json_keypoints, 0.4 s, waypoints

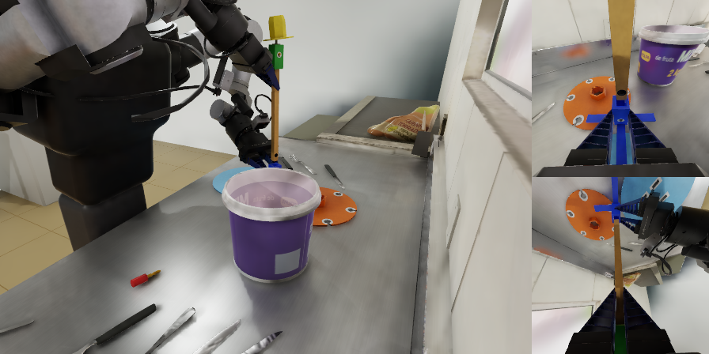R 321 238 310, 32 57 -76, -87 49 0, 14. L 320 242 78, 81 -47 -35, -50 -87 0, 26. Camera 666 -477 424, -42 81 -41, 89 46 0
{"right": {"points": [282.9, 170.2, 400.7, 335.5, 230.1, 309.4, 306.1, 246.7, 309.6]}, "left": {"points": [222.5, 298.6, 119.2, 308.3, 222.3, 77.6, 331.4, 262.2, 77.6]}}

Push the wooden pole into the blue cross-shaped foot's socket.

{"right": {"points": [284.8, 170.1, 396.7, 332.0, 233.6, 305.9, 314.7, 243.6, 306.1]}, "left": {"points": [222.5, 298.6, 119.3, 314.8, 233.5, 77.6, 324.9, 250.8, 77.6]}}
